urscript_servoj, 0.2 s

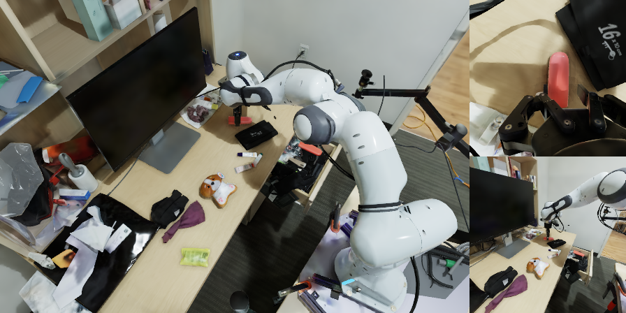R joints -32 64 16 -61 -17 122 -53, 706 -293 24, -2 1 -100, -62 79 2, 58. Camera 158 441 1056, 35 -45 -82, -79 -61 0
servoj([-0.5629, 1.1207, 0.2818, -1.0594, -0.2885, 2.1313, -0.9222])
rq_move(85)

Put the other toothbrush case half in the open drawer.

servoj([-0.5654, 1.1296, 0.2758, -1.0682, -0.2956, 2.1774, -0.9181])
rq_move(86)
